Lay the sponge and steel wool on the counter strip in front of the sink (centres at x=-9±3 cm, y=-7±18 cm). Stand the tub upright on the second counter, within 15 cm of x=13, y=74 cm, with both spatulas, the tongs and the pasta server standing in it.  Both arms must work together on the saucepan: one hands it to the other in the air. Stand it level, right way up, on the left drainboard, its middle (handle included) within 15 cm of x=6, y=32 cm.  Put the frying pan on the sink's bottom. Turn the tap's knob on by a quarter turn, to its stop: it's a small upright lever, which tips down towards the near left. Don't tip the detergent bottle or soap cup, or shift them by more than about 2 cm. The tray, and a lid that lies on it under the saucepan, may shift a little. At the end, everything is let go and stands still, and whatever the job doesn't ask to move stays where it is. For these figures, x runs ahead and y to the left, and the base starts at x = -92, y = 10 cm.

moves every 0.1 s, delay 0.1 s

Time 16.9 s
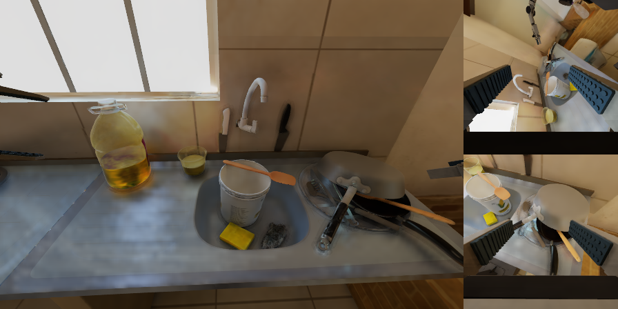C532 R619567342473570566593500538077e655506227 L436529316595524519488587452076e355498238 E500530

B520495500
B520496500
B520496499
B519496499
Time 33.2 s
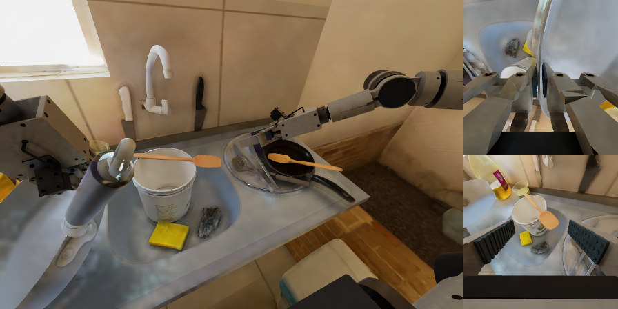C538 R510574357420557519537522590075e636524328 L441576305501597525408510463006e421496224 E476539

R477527521510477500500 L461532477493504514495
R477528520509477500500 L461532477493504514495
R477526521510478500500 L463532478493504514495
R477525521510478500500 L464532478493505514495
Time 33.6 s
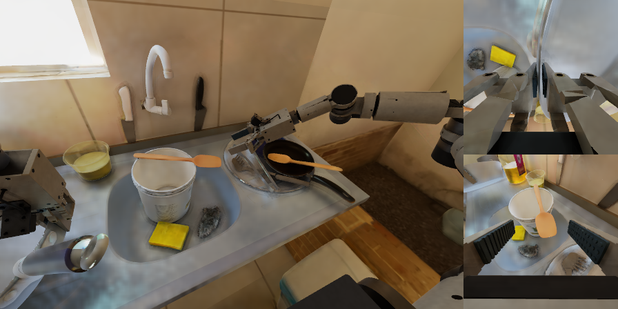C538 R502585365417555501506507600075e628535339 L426589296484597516406490467006e423496224 E476539

R486514511505488500500 L473534482494504512495
R496503502 L482536487495503510495
Re498489497 L490536492496503508496e507513516
Re497487496 L496535495496503507496e506515519
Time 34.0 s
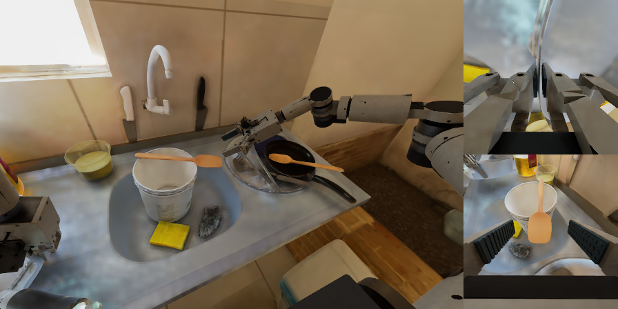C538 R497590369417555492491501600075e618538343 L415605290467594510408470474005e428500227 E476539

L500530496497502504496
L500524498
L499513499
Re497492497 L499503499e495501503
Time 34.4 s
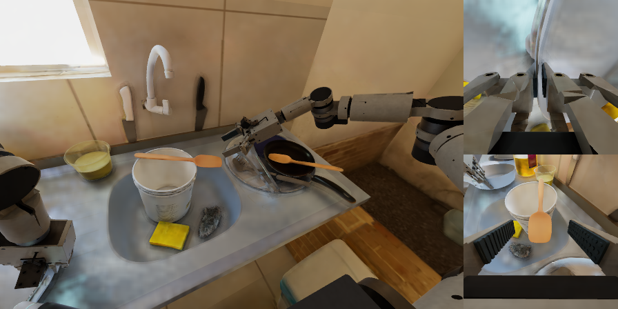C538 R497590369417556492491501600075e618536342 L415615289464593508409467477005e429504232 E476539

Re497493498 Le494500502
hold
hold
hold
